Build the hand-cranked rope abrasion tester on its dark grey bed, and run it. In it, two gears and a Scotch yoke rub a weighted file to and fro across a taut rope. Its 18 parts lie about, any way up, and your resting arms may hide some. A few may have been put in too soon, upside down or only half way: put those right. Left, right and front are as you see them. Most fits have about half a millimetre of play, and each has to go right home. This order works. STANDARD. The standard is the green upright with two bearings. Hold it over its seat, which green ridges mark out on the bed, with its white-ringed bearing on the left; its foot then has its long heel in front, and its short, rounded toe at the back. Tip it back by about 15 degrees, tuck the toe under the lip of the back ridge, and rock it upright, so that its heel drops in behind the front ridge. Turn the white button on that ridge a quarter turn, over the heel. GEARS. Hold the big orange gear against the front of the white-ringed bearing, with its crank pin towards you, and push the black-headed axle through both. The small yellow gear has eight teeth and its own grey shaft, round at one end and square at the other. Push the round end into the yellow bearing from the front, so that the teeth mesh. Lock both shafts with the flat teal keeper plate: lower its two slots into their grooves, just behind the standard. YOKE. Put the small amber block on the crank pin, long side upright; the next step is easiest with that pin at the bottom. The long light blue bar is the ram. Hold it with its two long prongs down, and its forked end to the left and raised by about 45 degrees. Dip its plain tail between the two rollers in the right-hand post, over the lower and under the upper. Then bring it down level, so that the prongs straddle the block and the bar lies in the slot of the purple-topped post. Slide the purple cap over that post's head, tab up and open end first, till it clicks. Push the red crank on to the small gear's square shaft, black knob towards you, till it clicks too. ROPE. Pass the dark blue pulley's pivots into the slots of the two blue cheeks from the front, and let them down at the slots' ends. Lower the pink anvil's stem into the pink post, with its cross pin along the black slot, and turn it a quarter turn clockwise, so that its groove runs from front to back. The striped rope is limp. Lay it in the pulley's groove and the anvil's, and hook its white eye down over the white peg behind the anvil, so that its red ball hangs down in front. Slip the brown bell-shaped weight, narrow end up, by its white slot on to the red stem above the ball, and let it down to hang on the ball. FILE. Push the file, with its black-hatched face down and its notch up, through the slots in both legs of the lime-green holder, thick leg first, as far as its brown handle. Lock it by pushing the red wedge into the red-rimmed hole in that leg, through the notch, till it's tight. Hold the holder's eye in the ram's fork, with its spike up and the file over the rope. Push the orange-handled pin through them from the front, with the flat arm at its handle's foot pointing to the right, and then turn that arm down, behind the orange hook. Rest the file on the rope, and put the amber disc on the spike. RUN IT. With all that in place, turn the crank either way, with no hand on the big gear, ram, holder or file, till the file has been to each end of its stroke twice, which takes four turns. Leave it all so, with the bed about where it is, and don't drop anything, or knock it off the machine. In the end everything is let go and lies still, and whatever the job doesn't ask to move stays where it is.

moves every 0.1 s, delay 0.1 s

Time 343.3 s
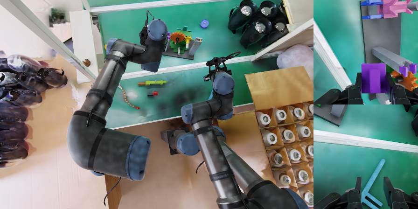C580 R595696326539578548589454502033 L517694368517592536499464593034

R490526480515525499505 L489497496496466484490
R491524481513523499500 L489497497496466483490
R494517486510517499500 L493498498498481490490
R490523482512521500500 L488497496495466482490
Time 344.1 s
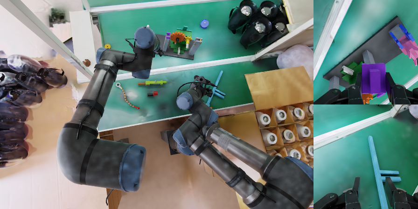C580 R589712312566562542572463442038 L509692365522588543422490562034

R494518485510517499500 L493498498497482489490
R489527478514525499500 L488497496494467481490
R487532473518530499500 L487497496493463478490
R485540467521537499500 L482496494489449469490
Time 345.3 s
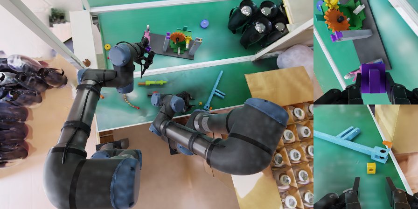C580 R580737292587550505505500400038 L493688359532577556478563426034

L482494494485456462490
L482495494485457462490
L482495494485458462490
L484496494486462464490
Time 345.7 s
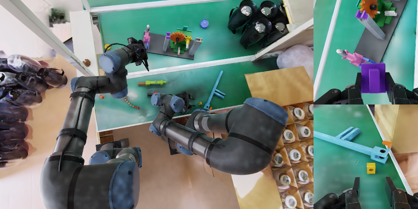C580 R580737292587550505505500400038 L487686356535571561549542423034

L485496495488467467490
L488497496490474474490
L490497497492479479490
L494498498494486486490
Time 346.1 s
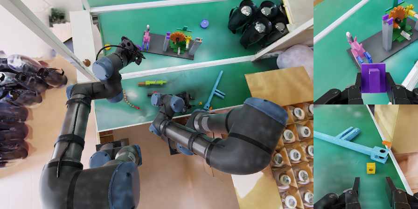C580 R580737292587550504505500400038 L483684354537566565583508444034

L495499499496491490490
L497500500498496496490
hold
hold
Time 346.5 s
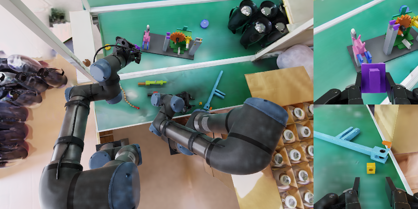C580 R580737292587550504505500400038 L482684354537565566587500451034

hold
hold
R506504500
R512508501
R525515501
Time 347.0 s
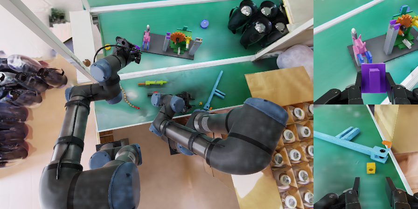C580 R581738292587550504505501400038 L482684354537565566587500451034

R532520501499499499500
R532519500
R525515501
R516508501
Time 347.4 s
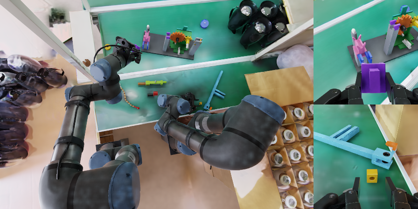C580 R591744292587549505506500400038 L482684354537565566587500451034

R511506500
R505503500
R503502500
R501500500500500500461
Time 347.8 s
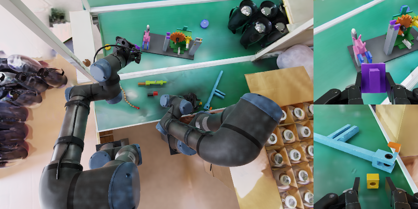C580 R594746293587549505505500400038 L482684354537565566587500451034

R501500500500500500461
R501500500500500500462
R501500499500500500478
R501500500500499500482
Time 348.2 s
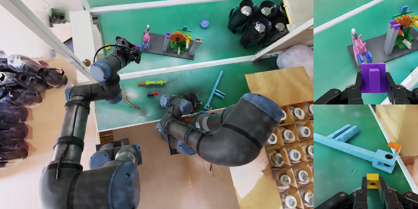C580 R594746293587549505505500400018 L482684354537565566587500451034

R500500500500499500482
R500500500500500500482
hold
hold
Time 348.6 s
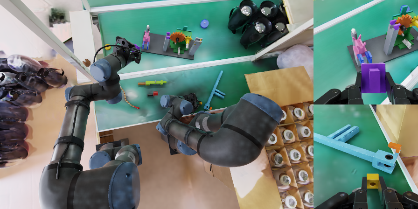C580 R594746293587549505506500400018 L482684354537565566587500451034

hold
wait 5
R500493500
R500486500
R498474504500498501490
